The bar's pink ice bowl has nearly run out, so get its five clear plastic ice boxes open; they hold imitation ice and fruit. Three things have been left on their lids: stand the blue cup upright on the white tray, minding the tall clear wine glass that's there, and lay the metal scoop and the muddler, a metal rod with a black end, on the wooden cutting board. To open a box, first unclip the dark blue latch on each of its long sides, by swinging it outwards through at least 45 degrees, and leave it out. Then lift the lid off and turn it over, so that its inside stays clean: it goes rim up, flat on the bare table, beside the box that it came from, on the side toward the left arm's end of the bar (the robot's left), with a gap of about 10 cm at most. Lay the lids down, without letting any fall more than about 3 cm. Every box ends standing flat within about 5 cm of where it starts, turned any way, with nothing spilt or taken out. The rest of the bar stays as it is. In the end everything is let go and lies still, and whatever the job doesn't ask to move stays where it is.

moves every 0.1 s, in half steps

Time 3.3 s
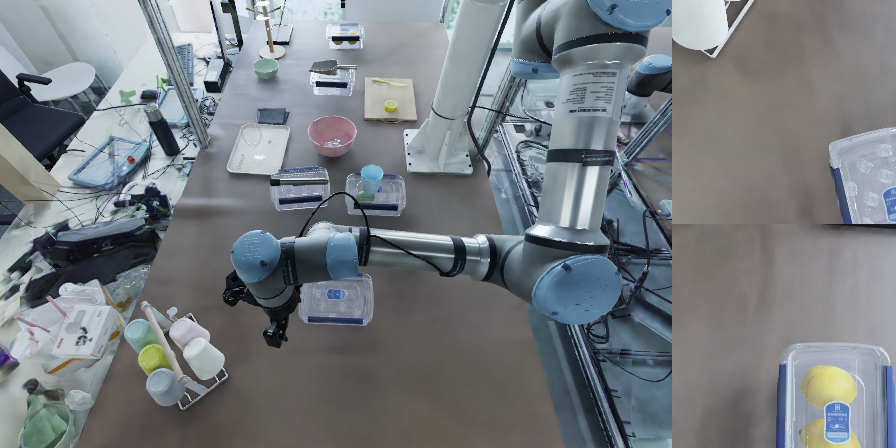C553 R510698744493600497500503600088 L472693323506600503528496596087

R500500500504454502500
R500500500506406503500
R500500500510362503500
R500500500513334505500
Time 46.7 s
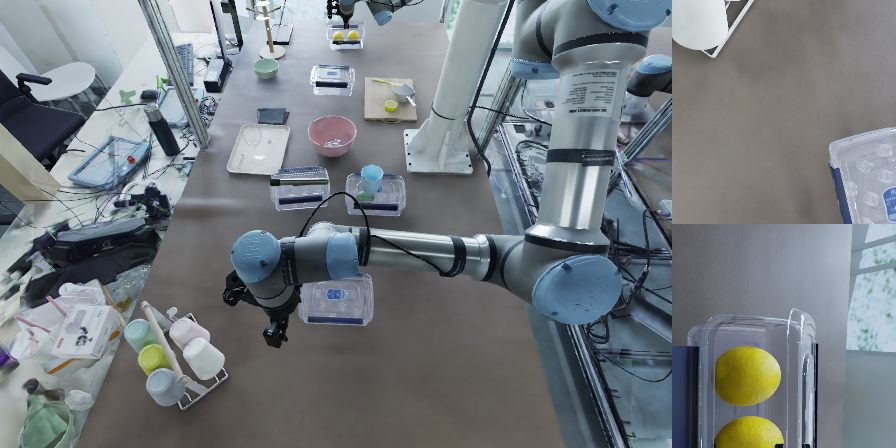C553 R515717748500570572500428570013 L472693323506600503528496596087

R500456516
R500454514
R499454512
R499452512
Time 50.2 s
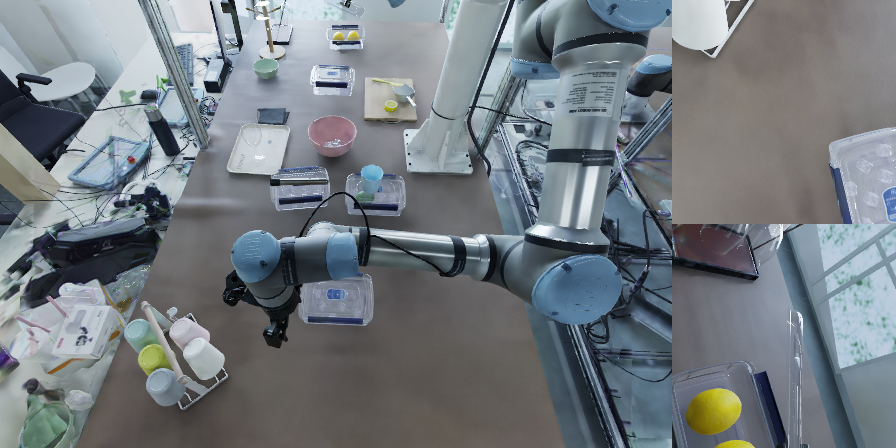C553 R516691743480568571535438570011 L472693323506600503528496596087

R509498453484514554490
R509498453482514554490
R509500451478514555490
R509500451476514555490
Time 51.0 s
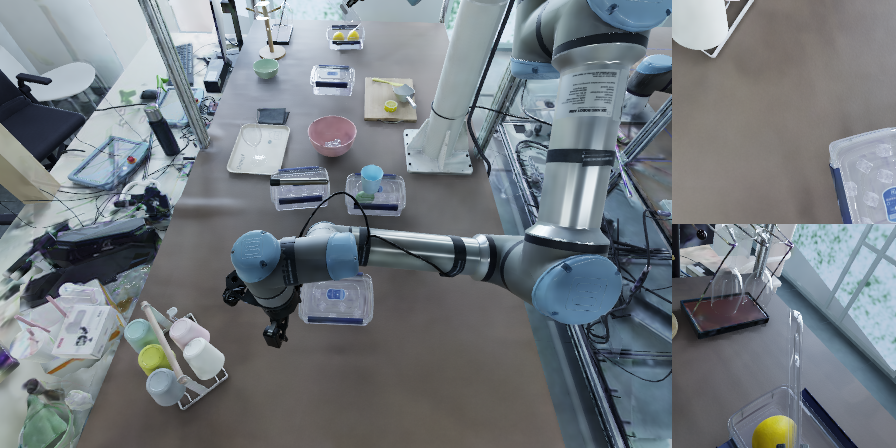C553 R517691731456566562564475572011 L472693323506600503528496596087

R509500451465512548490
R509500451463512546490
R509500451461512544490
R509500451458512543490
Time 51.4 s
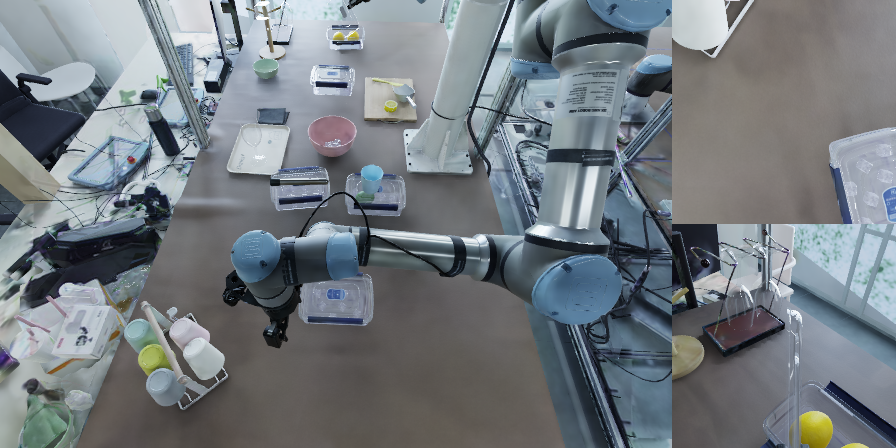C553 R518690725446565554570499571011 L472693323506600503528496596087

R509500451456512539490
R509500453454512537490
R511504455451512535490
R511504455449512534490
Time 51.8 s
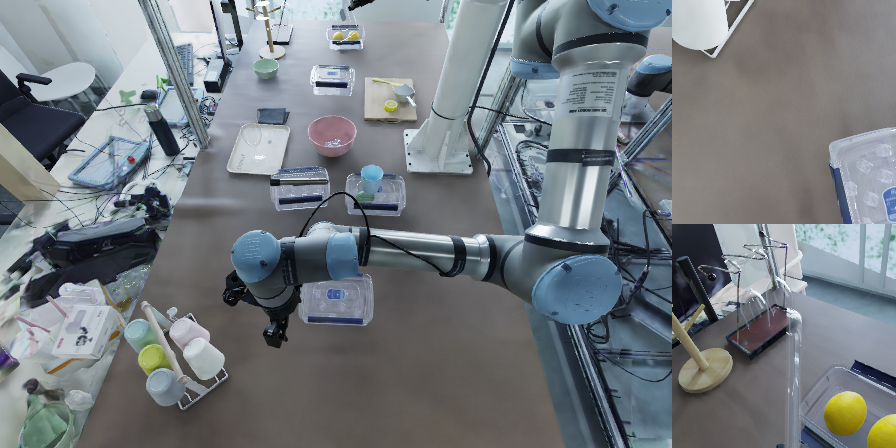C553 R519690719438565544572524565011 L472693323506600503528496596087

R511508455449512532490
R511512455449512530490
R510518459450512525490
R510522461450512523490
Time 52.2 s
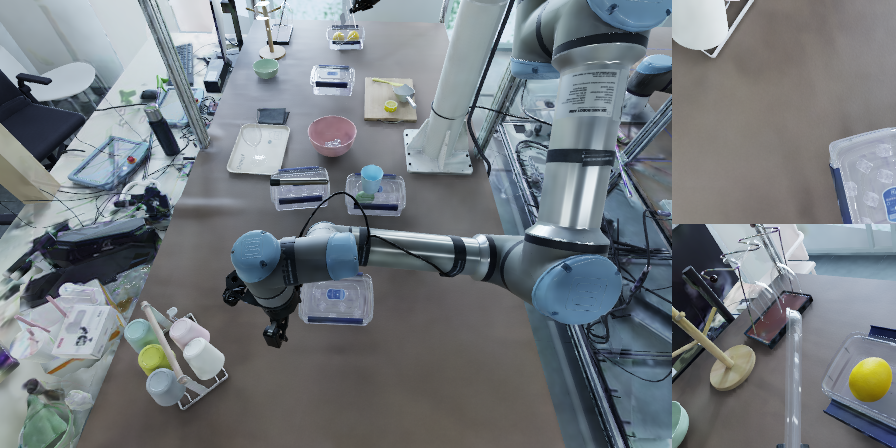C553 R520691714432564535570544556011 L472693323506600503528496596087

R508528465454510519490
R509532467456510517490
R507538471457508515490
R507540475459508512490
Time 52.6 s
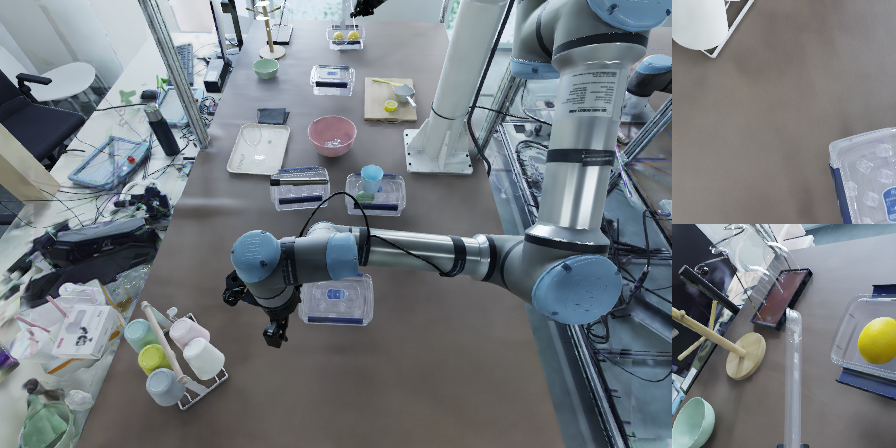C553 R520695709428564525568560542011 L472693323506600503528496596087

R506544479461508510490
R506546481465508508490
R504548483467506508490
R504548485466506506490
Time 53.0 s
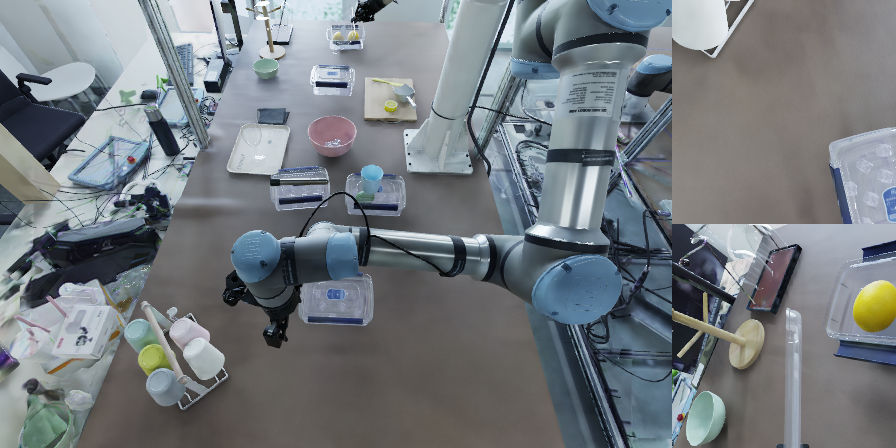C553 R521700706425564516566569528011 L472693323506600503528496596087

R503550488468506505490
R503548490468506505490
R503550492470506505490
R503550492472506503490
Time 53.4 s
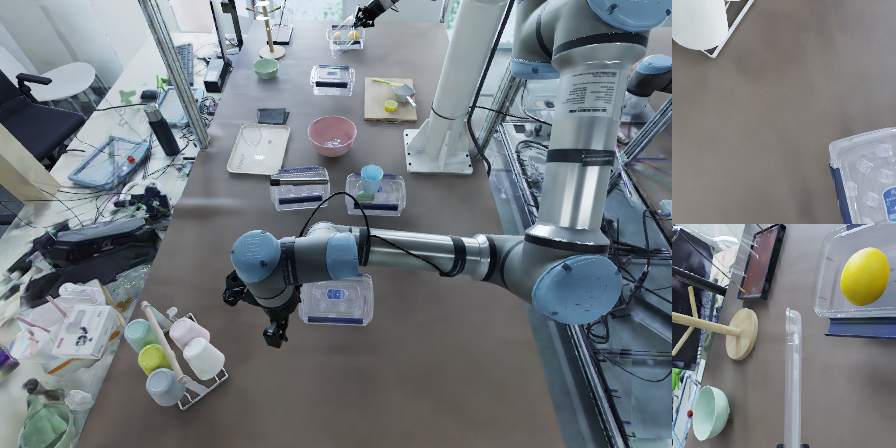C553 R521706705424564510565574517011 L472693323506600503528496596087

R503550494474506503490
R502550496476504501490
R502552496476504501490
R502550496476504501490
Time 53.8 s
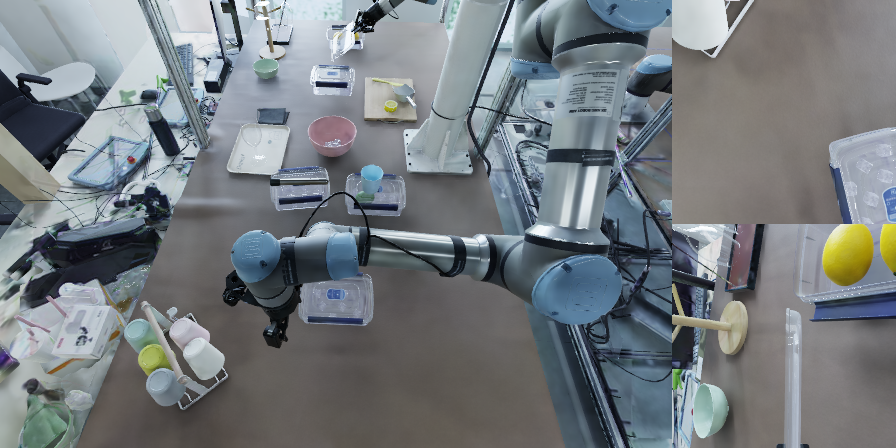C553 R521712704424564505564576508011 L472693323506600503528496596087

R502552498480504500490
R502552498486502500490
R502552500490502501490
R502552500
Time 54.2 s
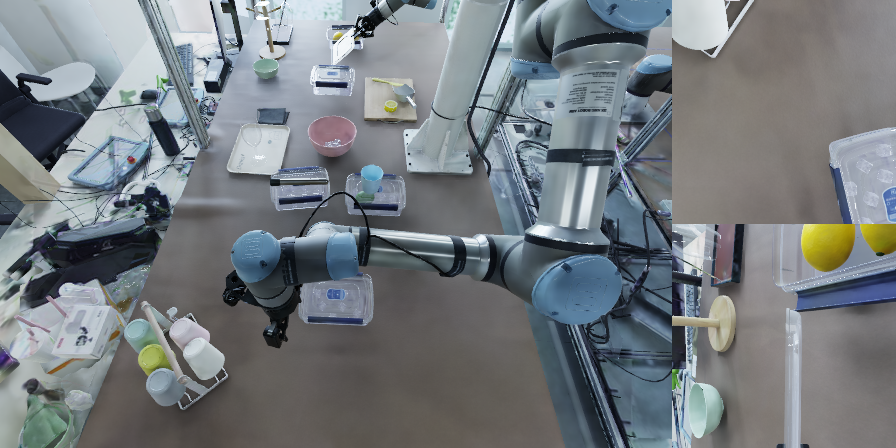C553 R521718704423564501564577502011 L472693323506600503528496596087

R502552500
R502552500
R502552500498500500490
R502548500
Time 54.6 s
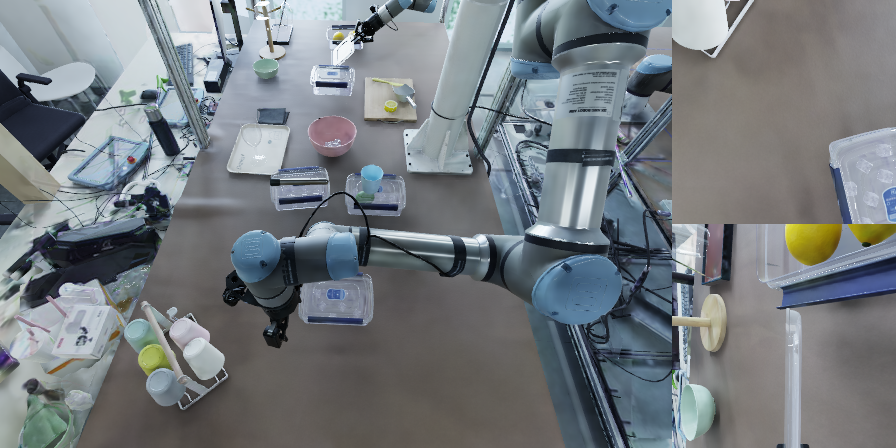C553 R521723703423564501564577501011 L472693323506600503528496596087

R504548500
R506548499
R512548501
R518546500
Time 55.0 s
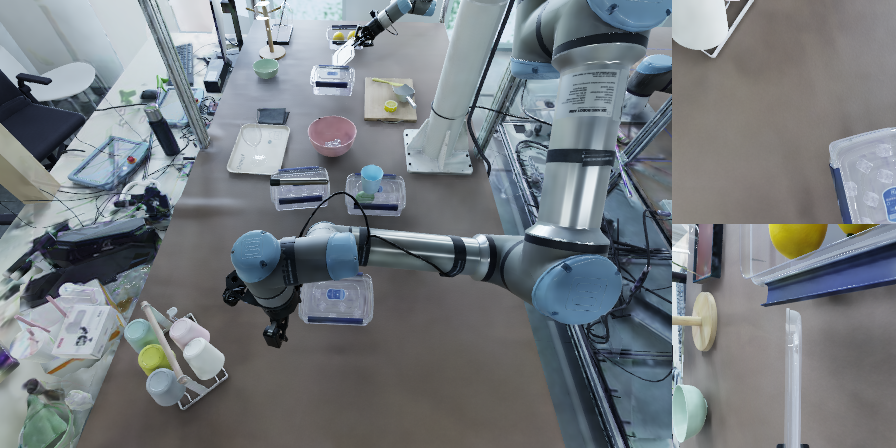C553 R522729703423564500564577500011 L472693323506600503528496596087

R522546502
R524546501
R522546500
R518548500
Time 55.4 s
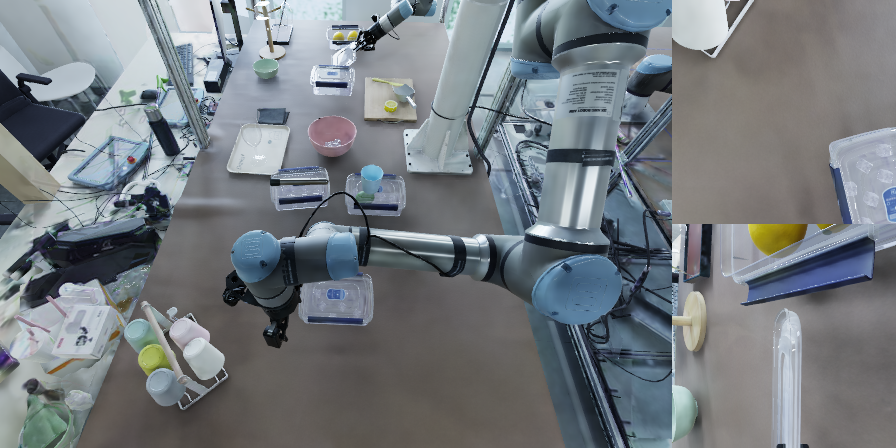C553 R524734703423564500564577500010 L472693323506600503528496596087

R516548500
R516550500
R514550500
R514548500
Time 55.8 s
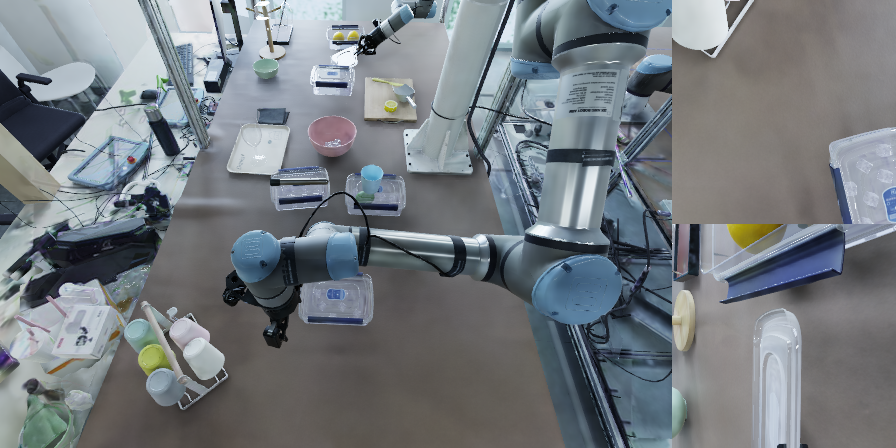C553 R526740703423564500564577500009 L472693323506600503528496596087

R512550501
R510550501
R508550501
R508544501
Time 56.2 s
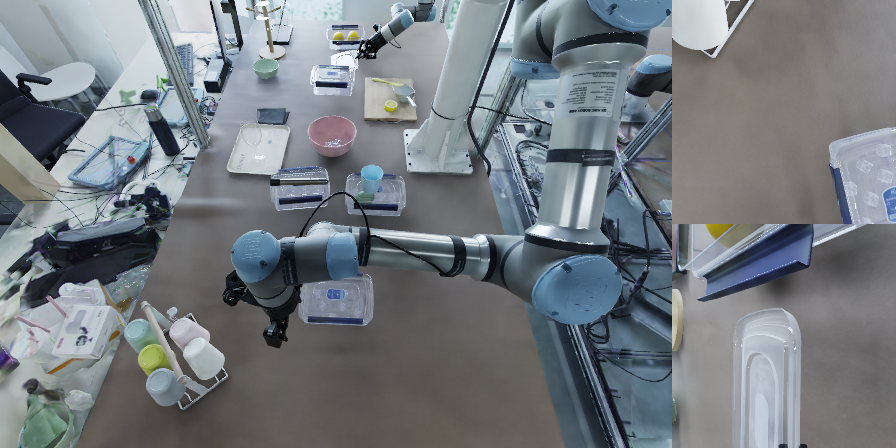C553 R527745703423564500564577500008 L472693323506600503528496596087

R506530501498500498525
R506516501498500498525
R508506501498500498525
R510498501500500498525
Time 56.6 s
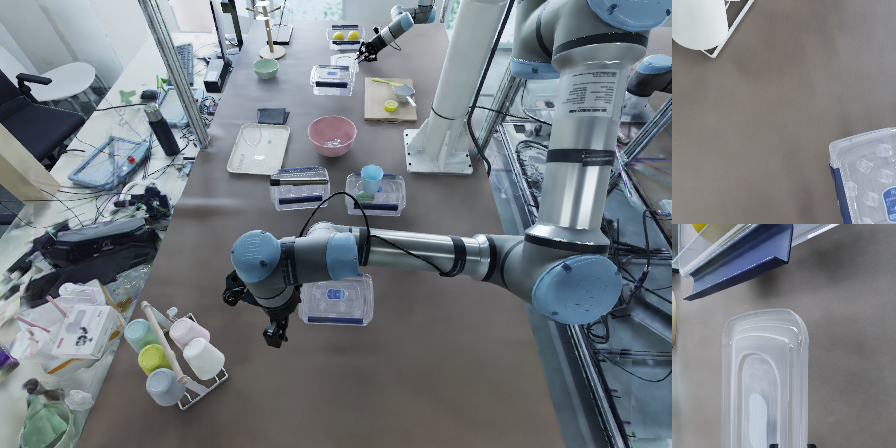C553 R528748703423564500564577500027 L472693323506600503528496596087

R520494502500500500512
R528490503
R528480503
R525470503
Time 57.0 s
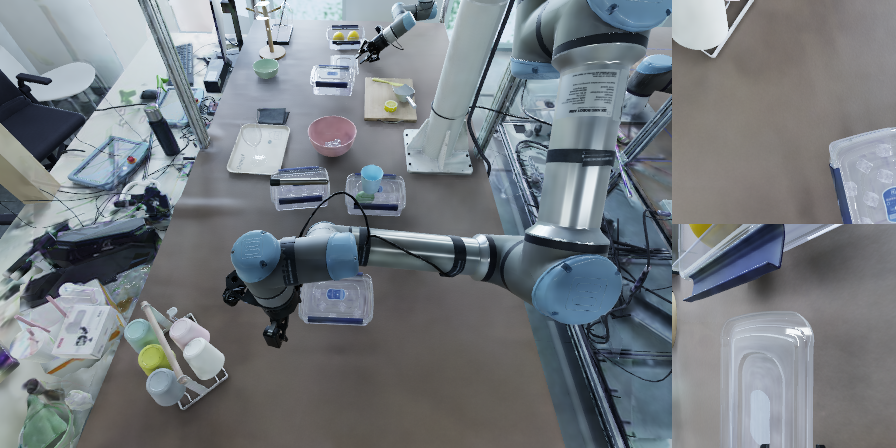C553 R530747703423564500564577500033 L472693323506600503528496596087

R518462502
R512462503
R508460501
R504458502
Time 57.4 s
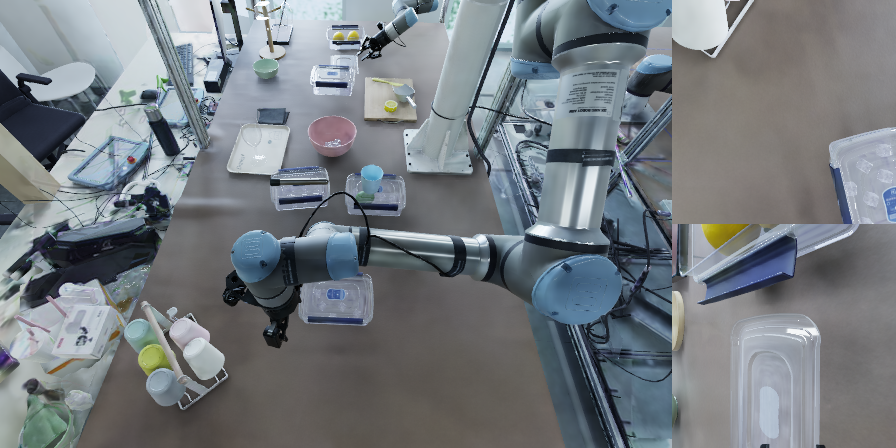C553 R532743703423564500564577500033 L472693323506600503528496596087

R502456500502500498500
R500454500
R500452500
R500452500
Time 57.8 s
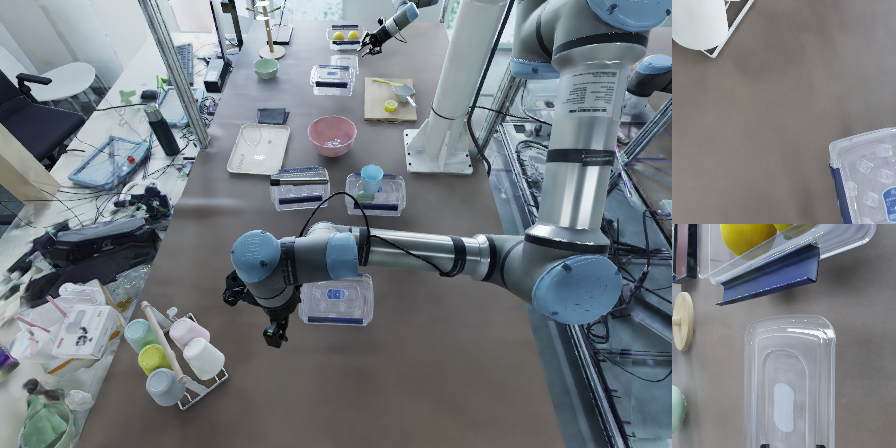C553 R532737703423564500564577500033 L472693323506600503528496596087

R500458502
R498458498503504494500
R496460496505506491500
R495458494509510487500
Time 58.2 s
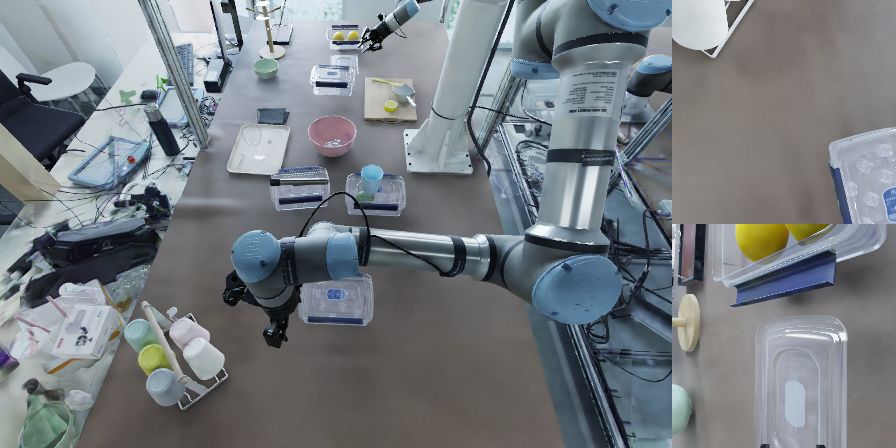C553 R532732702424565501565576500033 L472693323506600503528496596087

R493456495508510485500
R493454495510510485500
R493452495510510485500
R493460495509510487500
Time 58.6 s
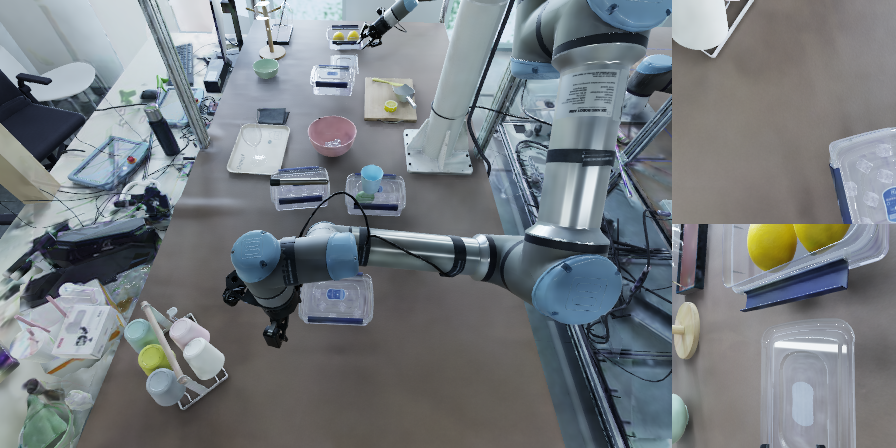C553 R531726701429570508570571500033 L472693323506600503528496596087

R493460495509510487500
R493460495509510487500
R493458495508510485500
R493454493508510485500
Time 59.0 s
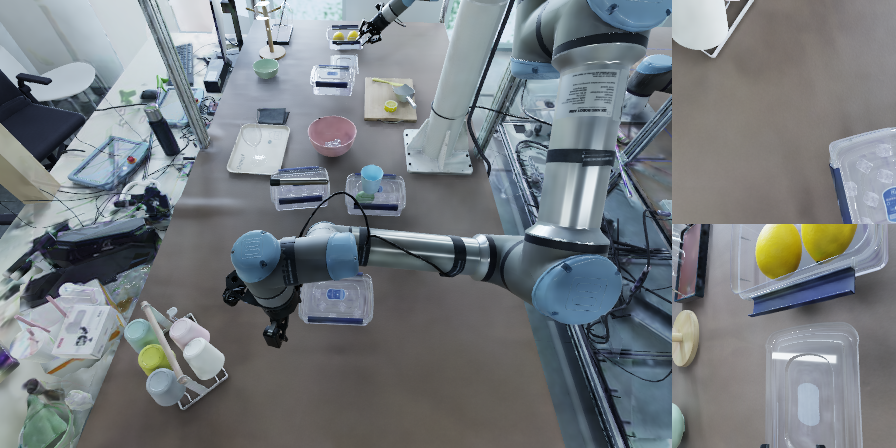C553 R530721700433573513574567499033 L472693323506600503528496596087

R493454493510510485500
R493452493510510485500
R495460492509510487500
R495462492509510487500
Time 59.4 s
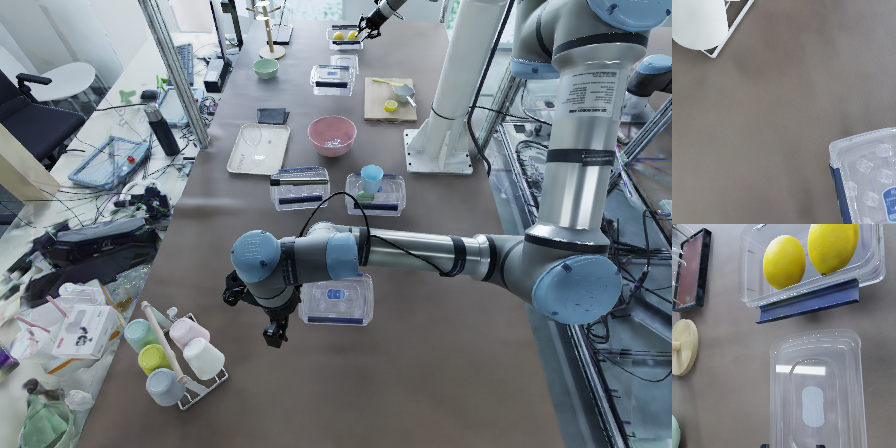C553 R529716700438576518577563498033 L472693323506600503528496596087

R495462490506510485500
R493460491508510485500
R493456491508510485500
R493454489508510485500
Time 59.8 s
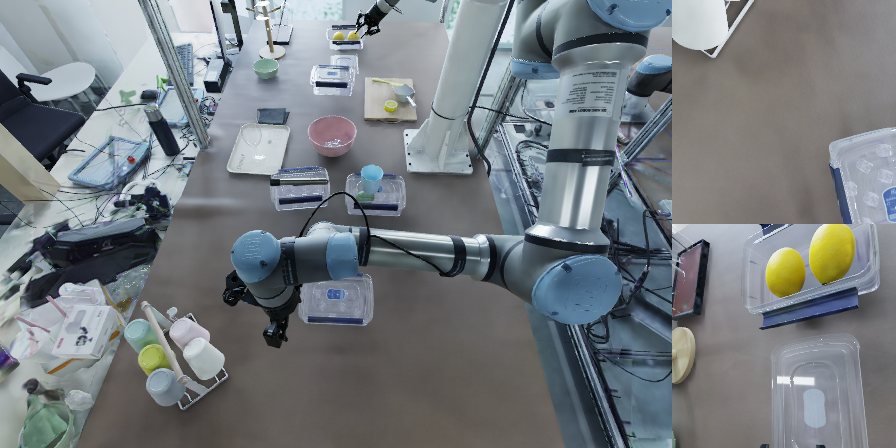C553 R528711698444579524581558497033 L472693323506600503528496596087

R493454489508512485500
R495462490507510487500
R495462490509510487500
R495460490508510485500
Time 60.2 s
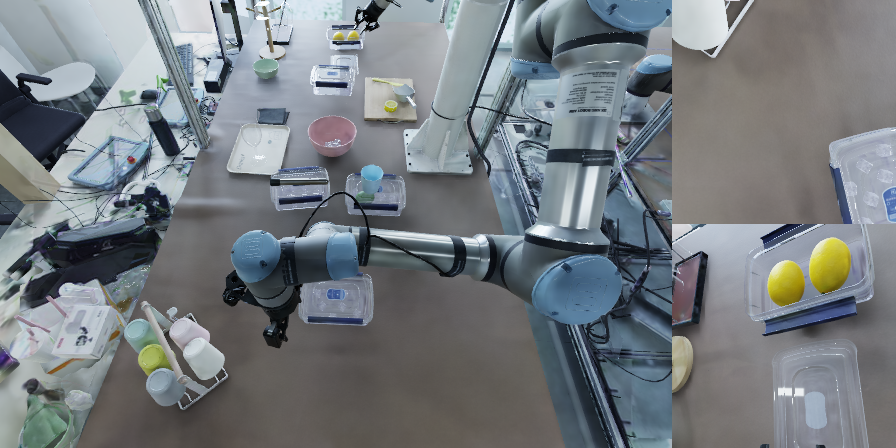C553 R527706697450581529584554495033 L472693323506600503528496596087

R493458491508510485500
R493456491508510485500
R493454491508510485500
R495466492507508487500
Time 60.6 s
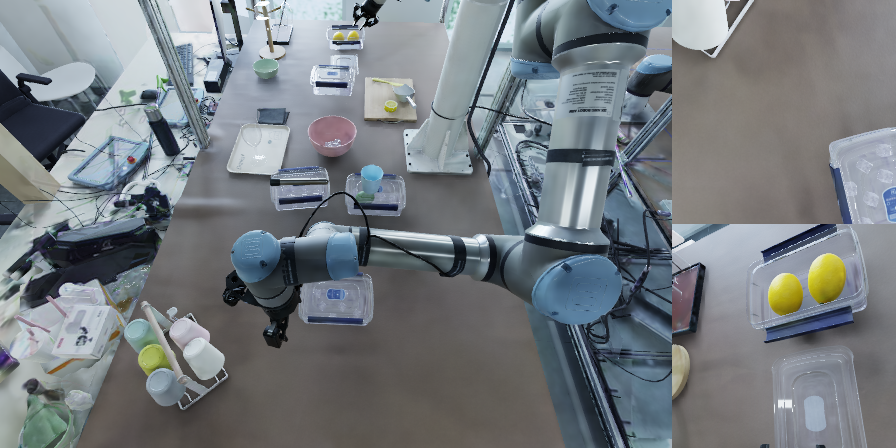C553 R526700696456583534587549494033 L472693323506600503528496596087

R495464492507508487500
R495464490507510487500
R495464490507510487500
R495466492507508489500
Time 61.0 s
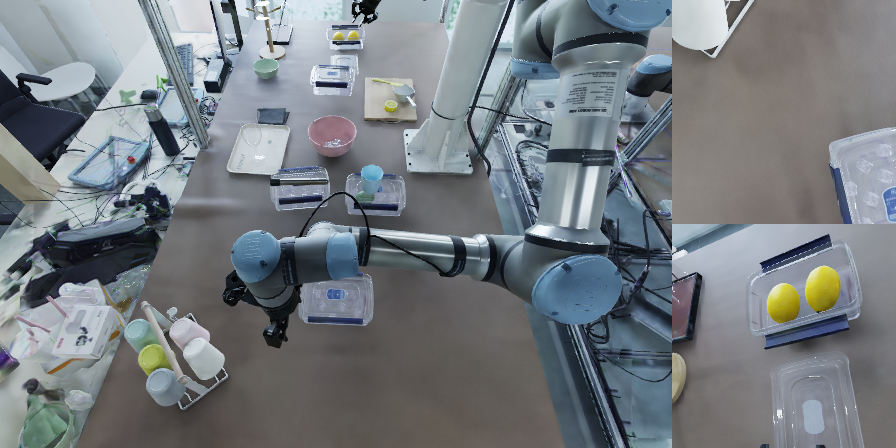C553 R525696695462584538589545492033 L472693323506600503528496596087

R495468492507508489500
R497474494505506491500
R498480496503504494500
R500488496518464476500
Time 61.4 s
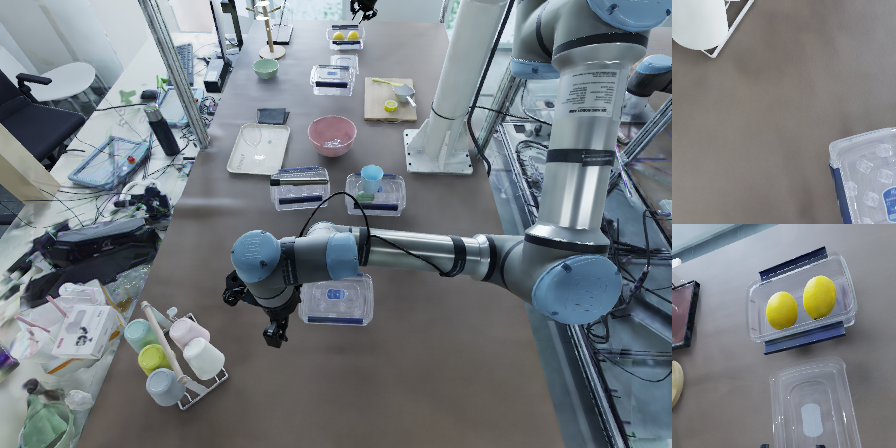C553 R525693694466584541591541491033 L472693323506600503528496596087

R500494498534422458500
R502498498548384441500
R502500500557360430500
R502500500544386443500
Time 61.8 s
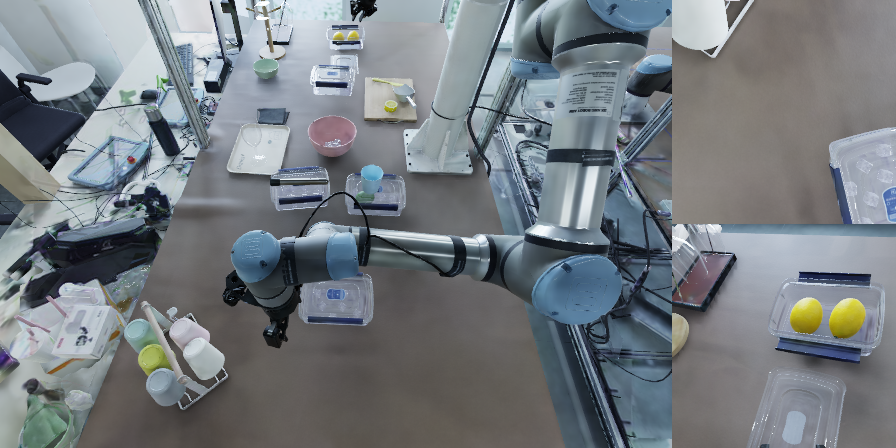C553 R525692694467584542592520534033 L472693323506600503528496596087

R500500500532420460500
R500500500520452476500
R500500500509476487500
R500500500505488493500
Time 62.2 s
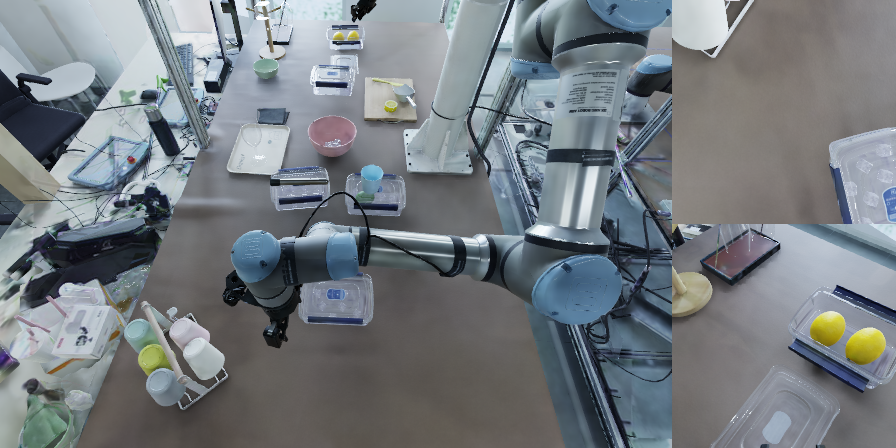C553 R525692694467584542581504558033 L472693323506600503528496596087

R500500500502496498500
hold
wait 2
R498508500502498498500
R492526499505494491500
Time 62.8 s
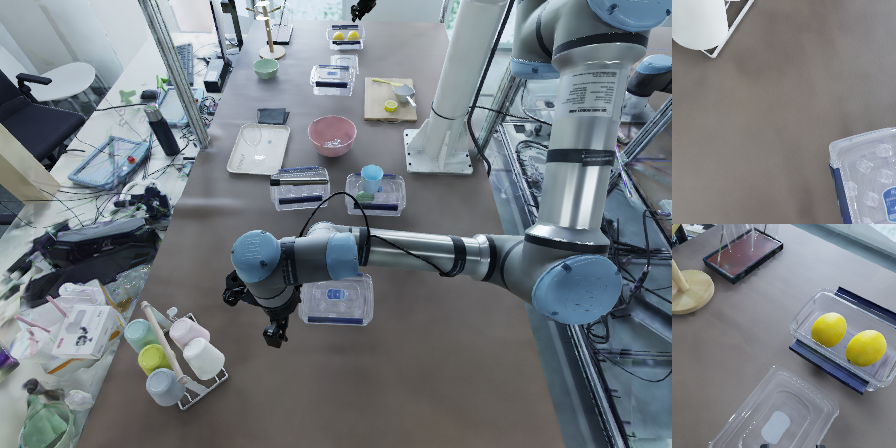C553 R525692694467584542580502559033 L472693323506600503528496596087

R479552496512486481500
R465582490519476470500
R450608479526466457500
R436626463530458446500
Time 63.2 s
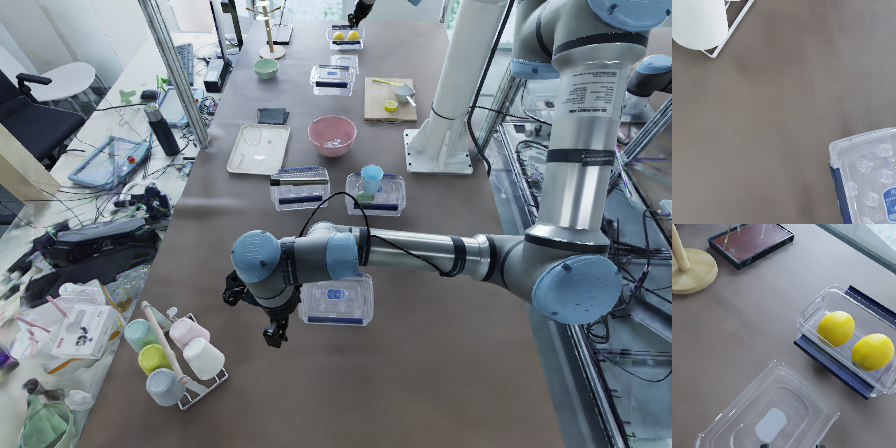C553 R521701693472585545574489566033 L472693323506600503528496596087

R424634444532452438500
R413632423533448432500
R409622401530448426500
R409604381528448425500
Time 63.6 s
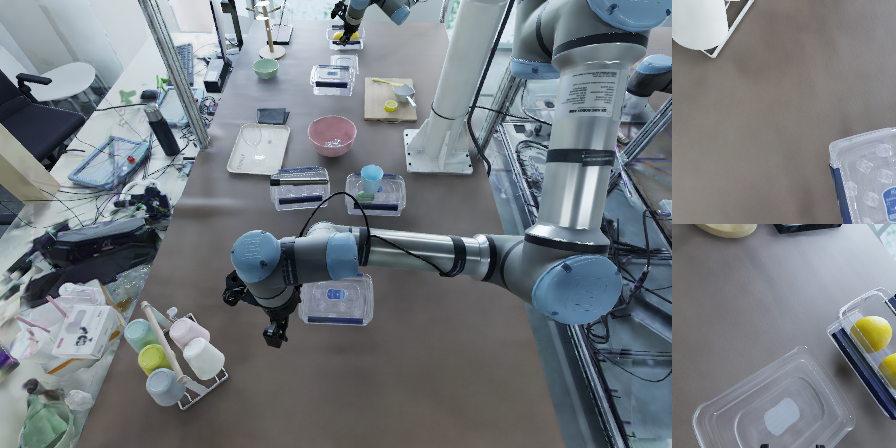C553 R511717685485584552552462576033 L472693323506600503528496596087

R413582366526450425500
R423558361521454429500
R433536366517460436500
R447518383512466446500
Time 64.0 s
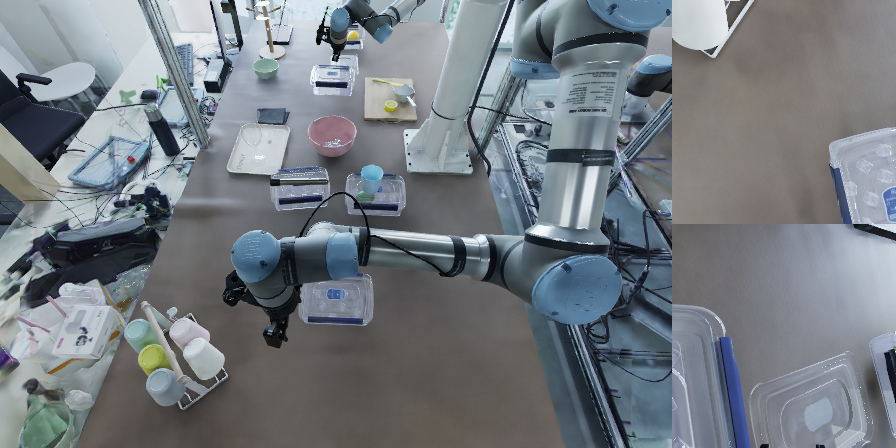C553 R501725669499581559522443579033 L472693323506600503528496596087

R464508409508476459500
R477504440505484473500
R488502465502492484500
R494502483501496492500
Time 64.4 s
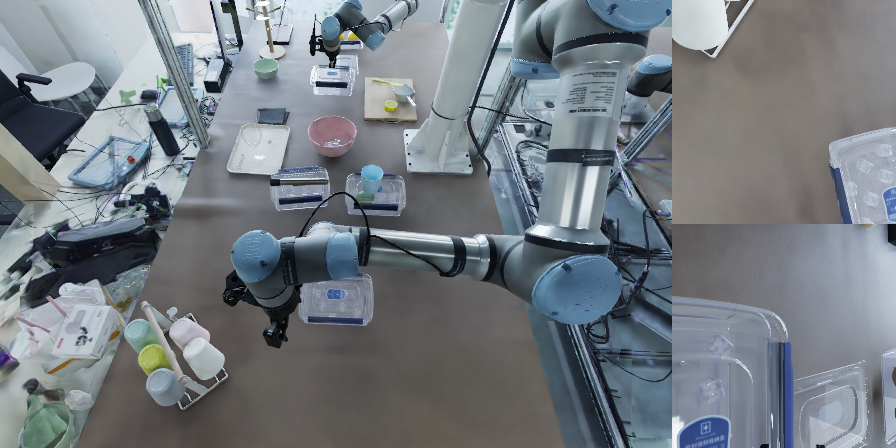C553 R498725660505579561508439579033 L472693323506600503528496596087

R497502492
hold
hold
hold
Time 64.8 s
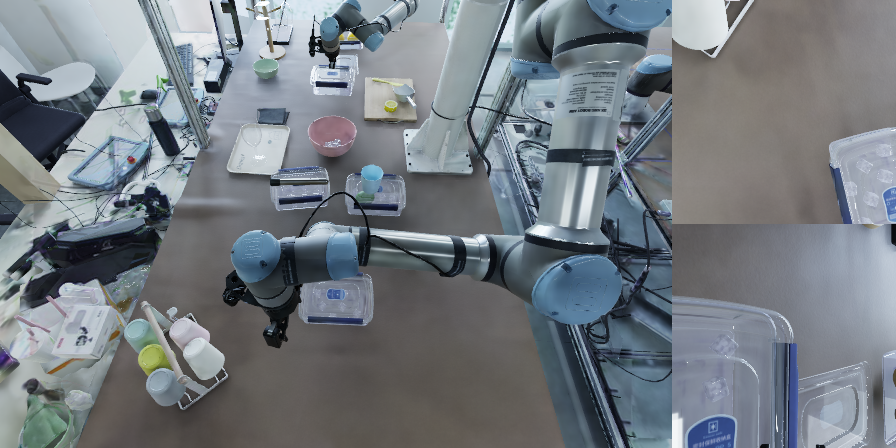C553 R497725659505579561506439579033 L472693323506600503528496596087

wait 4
R500504502
R500508504
R500510504
R500512504
R500512504
R500512504
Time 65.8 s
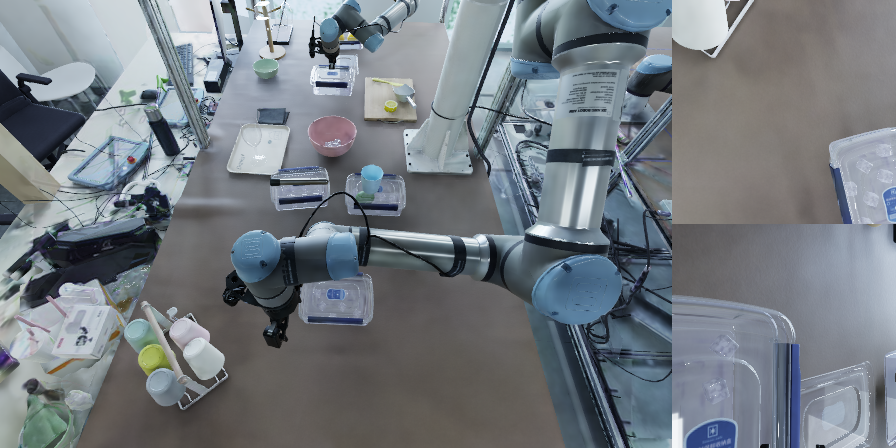C553 R497727660505579561507439579033 L472693323506600503528496596087

R500512504
R500510504
R500510502
R500510502
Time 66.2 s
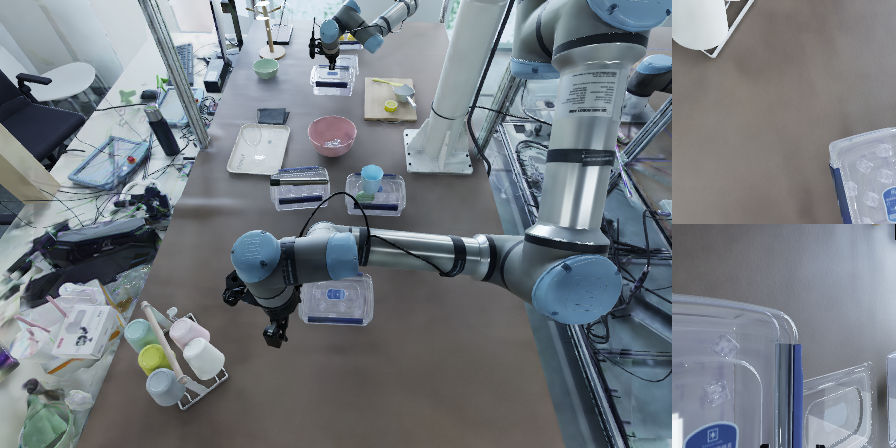C553 R497728660505579561507439579033 L472693323506600503528496596087

R500508502
R500508502
R500508502
R500508502
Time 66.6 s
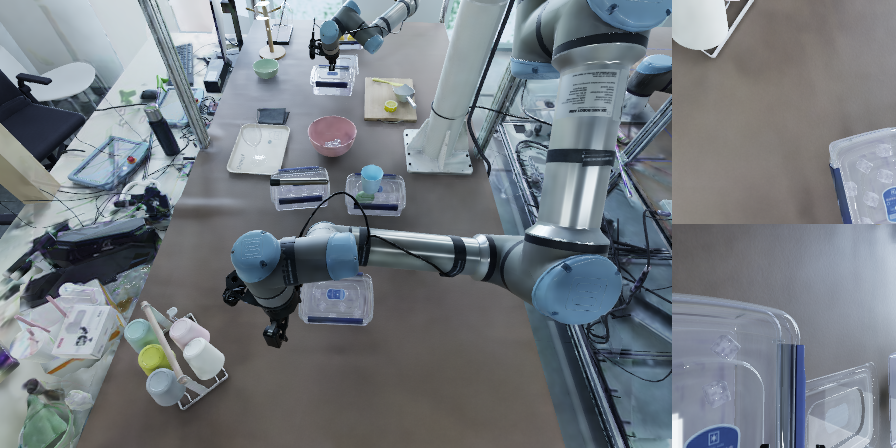C553 R497729661505579561507439579033 L472693323506600503528496596087

R500508502
R500508500
R500510500
R500508500
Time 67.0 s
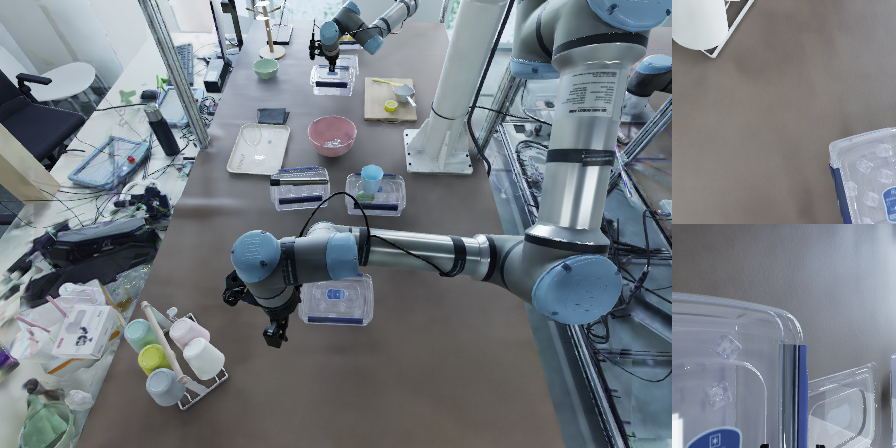C553 R497730661505579561507439579033 L472693323506600503528496596087

R500508500
R500506500
R502506500
R502506500
R502506500
R502506500
R502506500
R502506500
R502506500
R502506500
R502506500
R502506500
R502506500
R502498500
R502492500
R503488510
R504484520
R501484530
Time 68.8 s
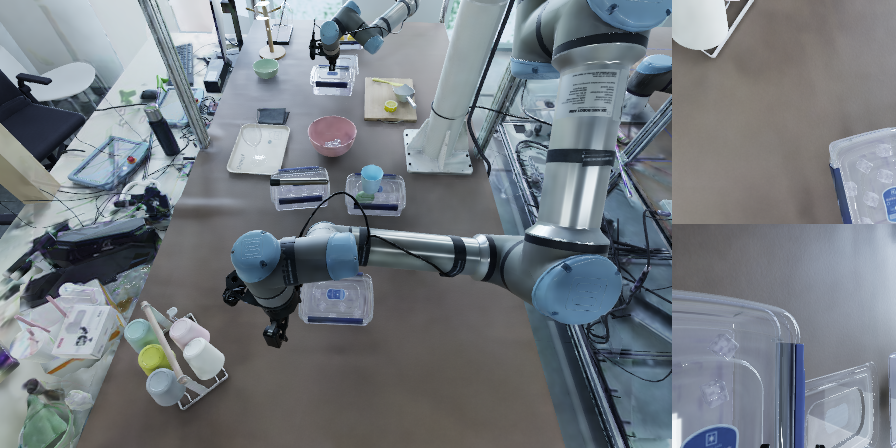C553 R498729661505579561506439579032 L472693323506600503528496596087

R502486538
R502490542
R503492544
R502496542
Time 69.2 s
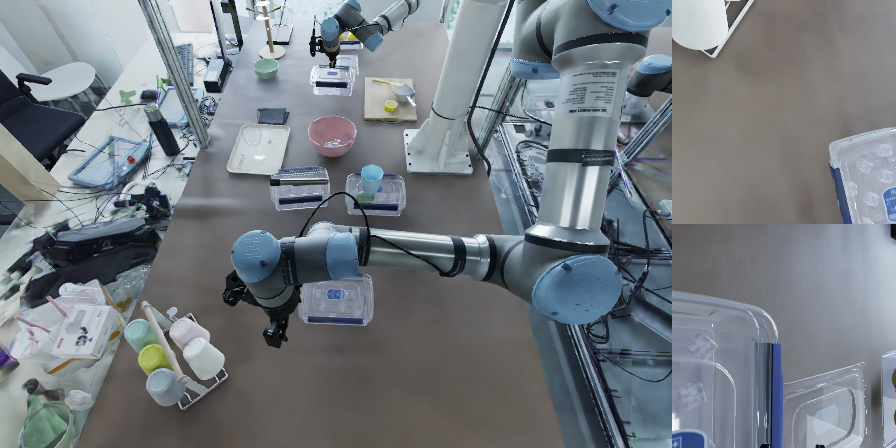C553 R498728666506579561506439579032 L472693323506600503528496596087

R502500538
R501506532
R501510526
R501512524
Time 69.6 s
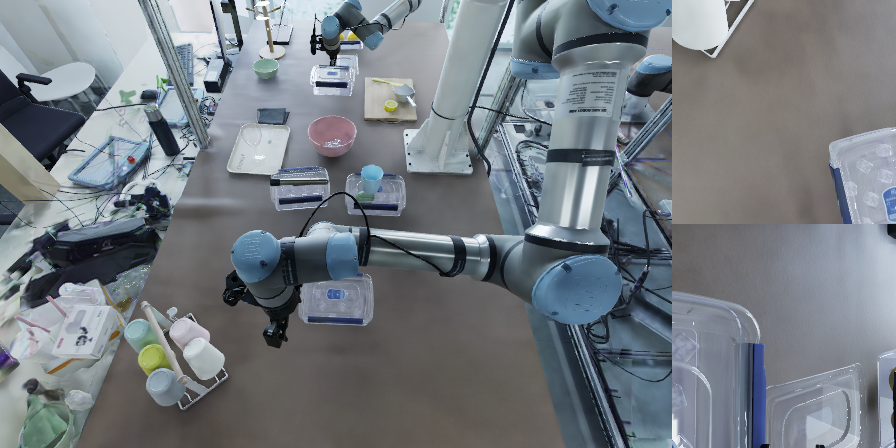C553 R498729670505579561506439579032 L472693323506600503528496596087

R501512524
R501512526
R501512526
R501516526
